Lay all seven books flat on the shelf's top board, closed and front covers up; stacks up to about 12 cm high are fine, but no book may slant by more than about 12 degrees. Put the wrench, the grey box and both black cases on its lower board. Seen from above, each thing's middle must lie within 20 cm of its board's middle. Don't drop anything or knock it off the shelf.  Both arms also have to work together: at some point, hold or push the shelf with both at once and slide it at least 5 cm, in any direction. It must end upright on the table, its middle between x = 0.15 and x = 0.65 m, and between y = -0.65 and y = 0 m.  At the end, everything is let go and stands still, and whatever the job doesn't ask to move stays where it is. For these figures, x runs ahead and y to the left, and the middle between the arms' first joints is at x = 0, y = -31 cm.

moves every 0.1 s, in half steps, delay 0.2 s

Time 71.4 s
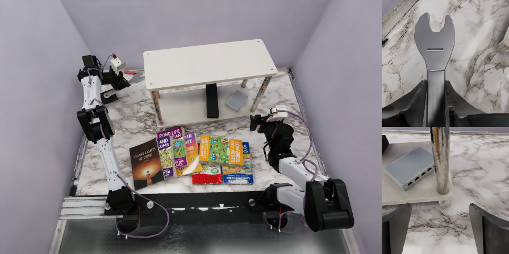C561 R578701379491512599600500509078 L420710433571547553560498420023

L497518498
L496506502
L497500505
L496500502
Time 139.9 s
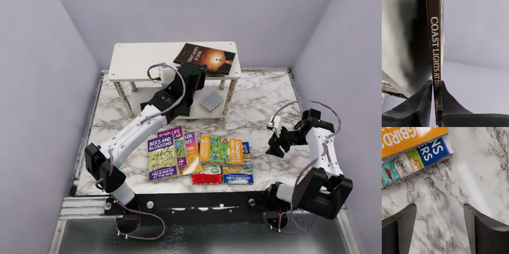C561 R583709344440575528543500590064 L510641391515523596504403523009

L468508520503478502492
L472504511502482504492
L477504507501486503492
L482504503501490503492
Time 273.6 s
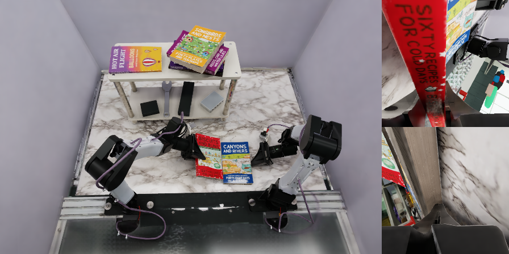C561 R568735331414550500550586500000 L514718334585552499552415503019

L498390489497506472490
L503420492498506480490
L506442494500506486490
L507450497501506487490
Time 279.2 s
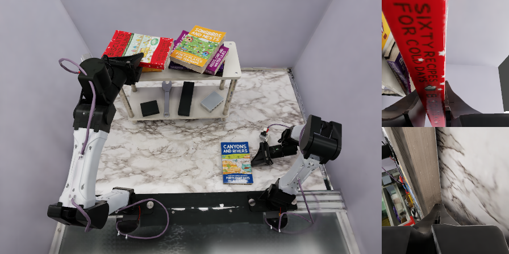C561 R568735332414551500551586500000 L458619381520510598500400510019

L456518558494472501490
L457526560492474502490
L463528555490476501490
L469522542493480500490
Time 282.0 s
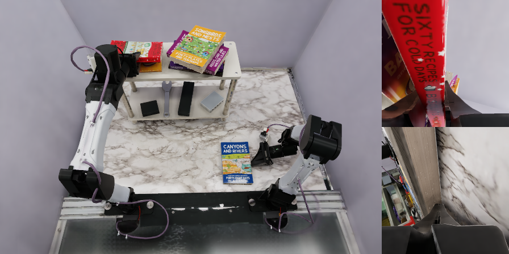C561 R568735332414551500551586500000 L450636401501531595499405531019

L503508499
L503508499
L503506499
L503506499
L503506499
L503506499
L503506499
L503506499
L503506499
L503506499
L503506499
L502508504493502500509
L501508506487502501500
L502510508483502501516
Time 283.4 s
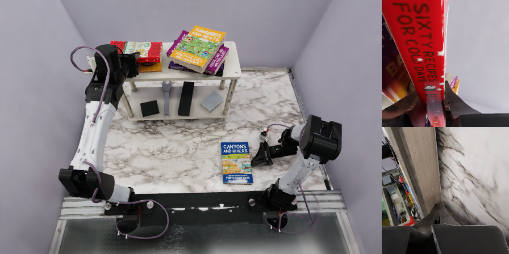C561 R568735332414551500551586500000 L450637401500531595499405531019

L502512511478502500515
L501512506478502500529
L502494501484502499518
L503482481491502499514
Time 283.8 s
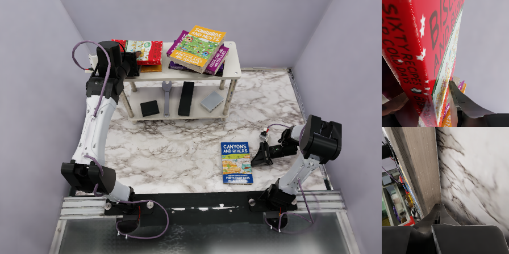C561 R568735332414551500551586500000 L450640403500541591500409541035

L502492463491502499500
L501492446
L501492432
L501488408504502498500
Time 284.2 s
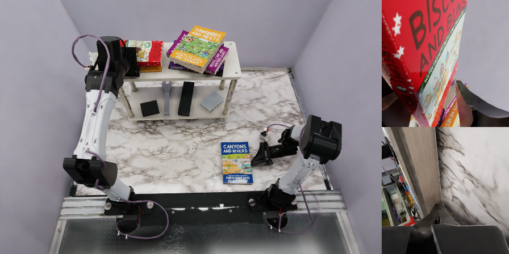C561 R568735332414551500551586500000 L450640403499544590500410544051

L503484395513502499500
L514484388519508500500
L525482393523512501500
L528476430523512501500
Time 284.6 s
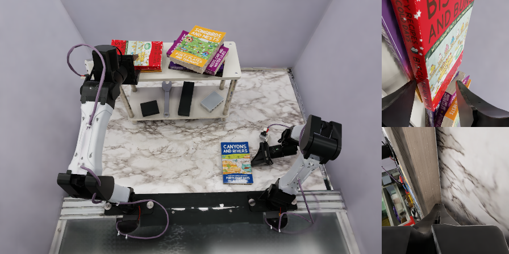C561 R568735332414551500551586500000 L448640392499544590499410544051

L544488450521522501490
L558504461515528502490
L567522462508532503492
L579528458506538502490
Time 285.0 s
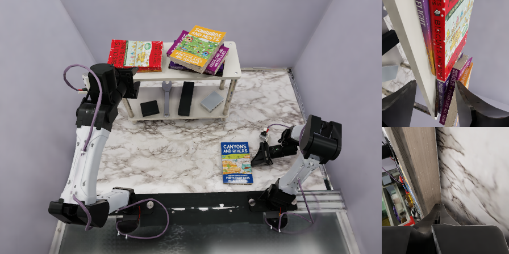C561 R568735332414551500551586500000 L451640380502539592501408539046

L582524457507542500491
L582526457507544500493
L585532459506546502490
L587534460506548502490
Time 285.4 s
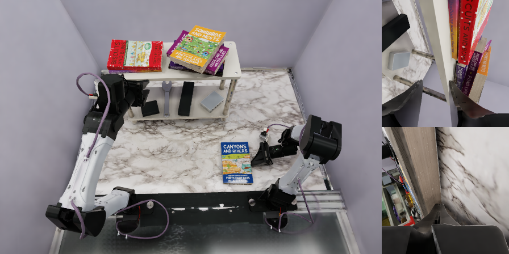C561 R568735332414551500551586500000 L460649375514541590508409541033

L584534461507548500493
L584536461507548500490
L584536461507548500491
L584532461508546498493
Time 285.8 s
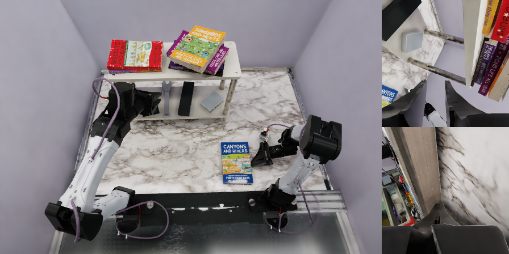C561 R568735332414551500551586500000 L470658370529545585517411542022

L582534460507548497493
L581538462507548497493
L579540462507548497495
L581548462506548499493
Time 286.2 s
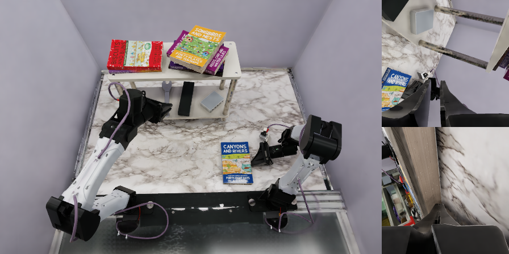C561 R568735332414551500551586500000 L479667366542548577526412540010

L583554463504548498494
L581554462504548498500
L580554461502548497500
L576552458504548498500
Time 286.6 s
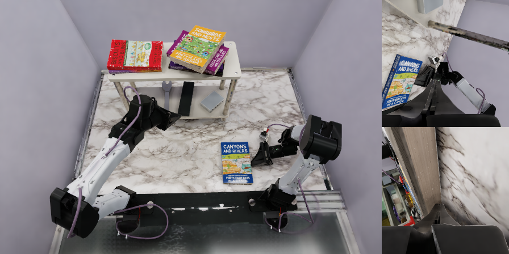C561 R568735332414551500551586500000 L489677361555550567534413537000

L575550457503548495500
L572554454503548495500
L572556451504550493500
L571554448504550493500
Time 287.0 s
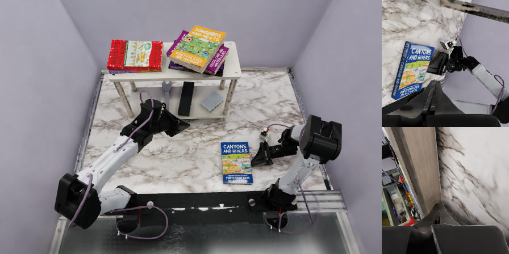C561 R568735332414551500551586500000 L498688357565553555542415533000

L570554445504550493500
L569552444505550492500
L566552445504548490500
L562554440504548490500
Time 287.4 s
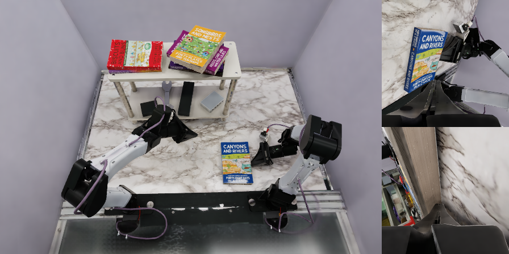C561 R568735332414551500551586500000 L506699352573555540548417527000

L560554439505548489500
L560552436505550489500
L558552435503550488500
L555552436504550486500
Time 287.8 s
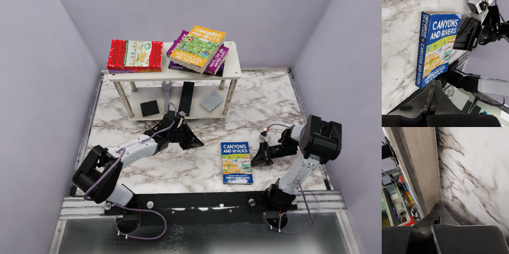C561 R568735332414551500551586500000 L513710345578557526553418520000

L551548435504548486500
L546548439504542486500
L540542445504536486500
L533530455504530486500
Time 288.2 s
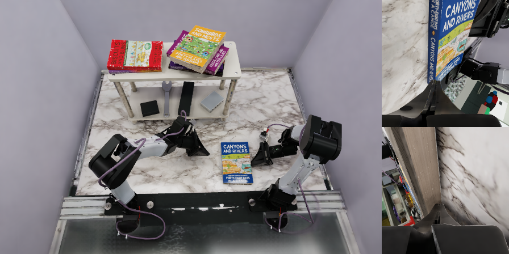C561 R568735332414551500551586500000 L520722339582557510556418511000

L527524465504524486500
L522518473504518486500
L519516477503516488500
L515508476502514489500
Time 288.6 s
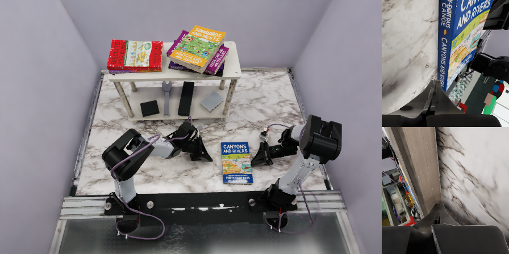C561 R568735332414551500551586500000 L524729335583556504555417506000

L513504475500514488500
L513502475500512488500
L512506474499512490500
L511510471498512492500
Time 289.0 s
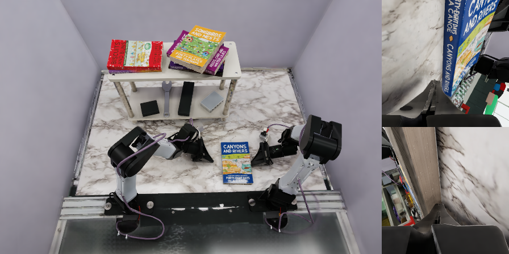C561 R568735332414551500551586500000 L526733336584554504554416505000

L512510474498512492500
L512508474498512492500
L509502475498510492500
L508496477497510493500
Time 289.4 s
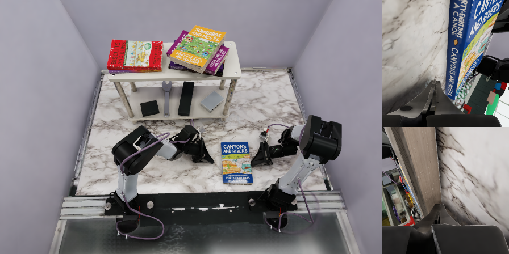C561 R568735332414551500551586500000 L527735335584554503554416504000

L506492475497510493500
L505494477497510493500
L505492477497510493500
L505494477497510493500
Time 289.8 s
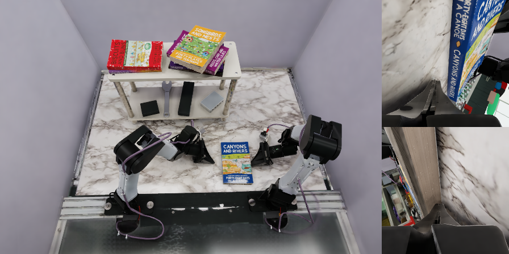C561 R568735332414551500551586500000 L527736335585553503553415503000

L503494476496510495500
L503496481496508495500
L500498488
L500498496
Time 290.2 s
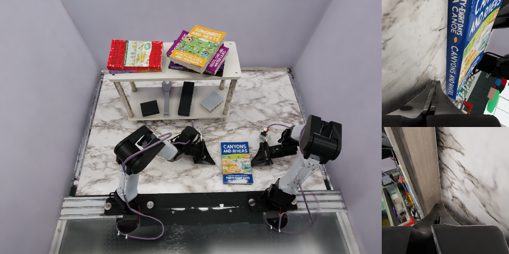C561 R568735332414551500551586500000 L528735333586552500552414502000

hold
hold
hold
hold
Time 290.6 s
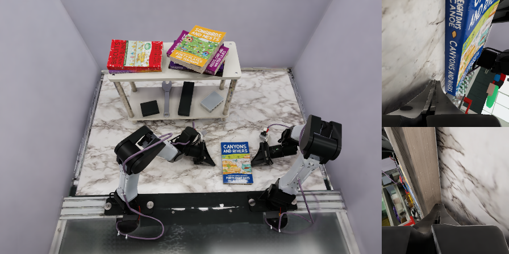C561 R568735332414551500551586500000 L528735332586551498551414502000

L513500501
L528500501
L541500502
L551496509
L555490518506494499500
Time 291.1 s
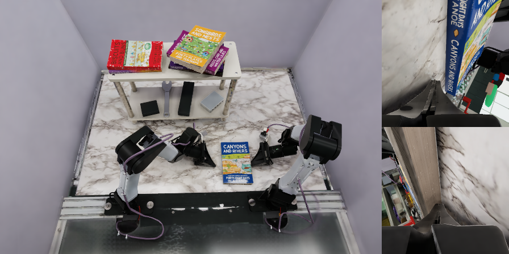C561 R568735332414551500551586500000 L529736331586551496551414503000

L553490522506492502500
L539492525506492502500
L529492525506492502500
L517476525506492499514
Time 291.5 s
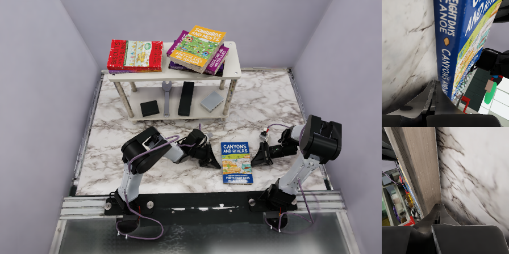C561 R568735332414551500551586500000 L535736329586551494551414503000

L517458525507492497508
L520440525507492485537
R494498498 L523430524507492474530
R494498498 L534420524509492463536
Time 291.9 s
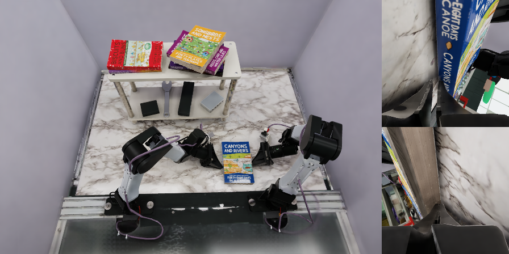C561 R569736332414552500552586500000 L536735329586550494550414504010

R488494497497502508500 L544424523509490456515
R488494497497502508500 L555416525511492453510
R488494497497502508500 L564414526512492451500
R488494497497502508500 L560418524513490461510
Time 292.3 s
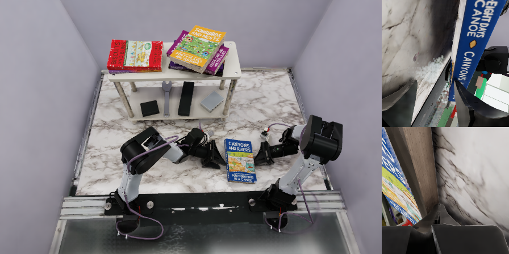C561 R569736332415553500553585501000 L537729329591540493541409506048

R488494497497502508500 L559422523512490467509
R488494497497502508500 L553424522510490478521
R488494497497502508500 L547424527509490482515
R488494497497502508500 L539428527509490487525
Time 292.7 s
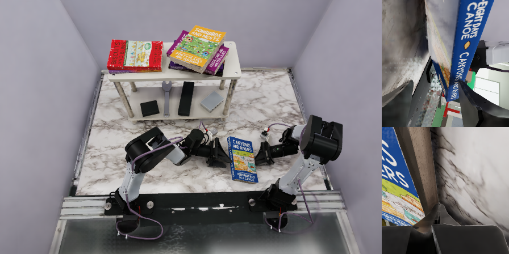C561 R569736332415553500553585501000 L543722329596526493526404505059

R489496495497502505500 L536422525509490487515
R490496496497502505500 L534422524510492488511
R493496496 L530426524511492486500
R497498498 L528436523512492500494
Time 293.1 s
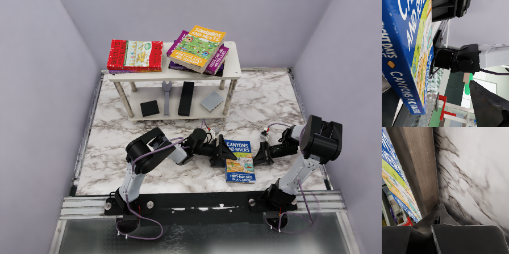C561 R569736332415552501552585501000 L546720330597525495525403507087

L530442524513492513494
L533448523516494527488
L534454521519496533492
L528468520517496540488
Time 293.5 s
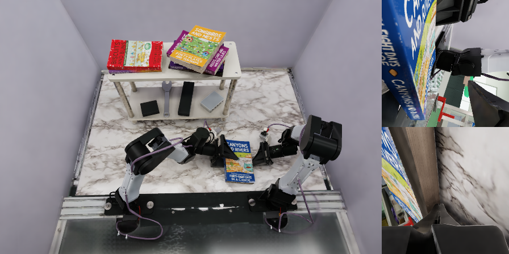C561 R568736332414551501551586501000 L547720330595531495532406509081

L521482518514496545493
L508488517515496533476
L499486516514496519480
L490490515513496509466
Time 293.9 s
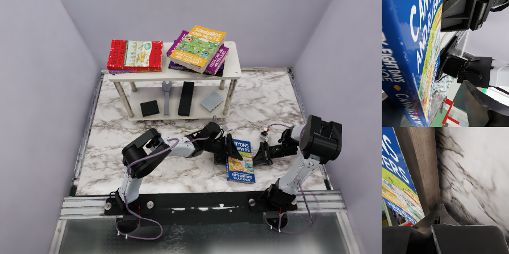C561 R568736332414551501551586500000 L551720331587549494550413506067

L492488516513496501479
L492488516513496499467
L489490517512496496480
L493486515512496496475
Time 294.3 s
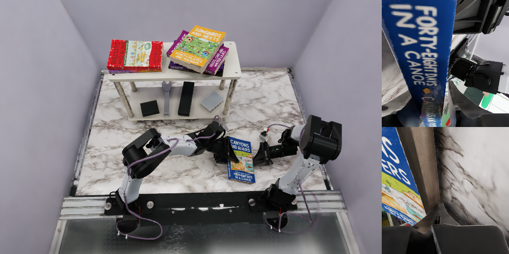C561 R568736332414551501551586500000 L550723330583556494556417506028

L494486513509496496477
L494486513508496498477
L494486513508496498477
L494486513507496500490
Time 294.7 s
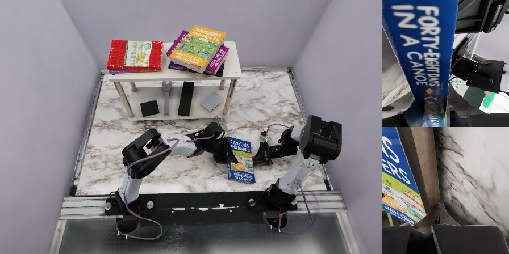C561 R568736332414551501551586500000 L549723330584554495555416504024

L491454513507496493490
L487422513507496485490
L484392514507496478490
R503502502 L486364515507496471490
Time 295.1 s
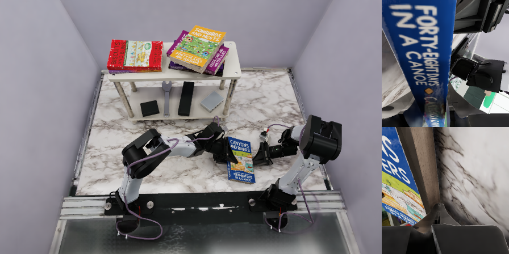C561 R568735332414550501550586499000 L549723330584554495555416504024

R502504504 L496342514508498462490
R502504504 L499334509505500458490
R502504504 L502368501504504464490
R502504504 L504402498503506473490
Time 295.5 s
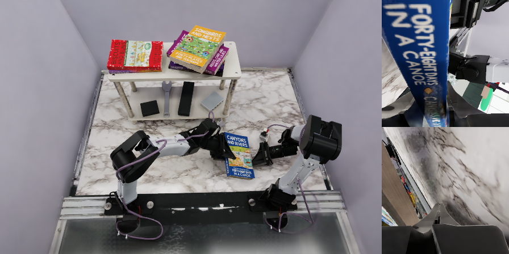C561 R568735331413550500550587498000 L545712332587550500550413504023

R502504504 L507432497504506479490
R502504504 L507444500505506482490
R502504504 L507444500505504482490
R503502502 L507444500505504482490
